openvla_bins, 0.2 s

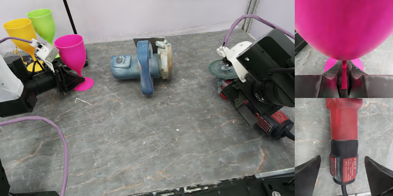R 272 9 495, 11 -2 99, 78 -61 -10, 80. L -233 -70 688, 71 -44 55, 70 46 -54, 8. Camera 441, -4 -73 -68

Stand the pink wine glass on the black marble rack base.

128 128 128 128 128 128 234 127 111 114 127 127 127 0
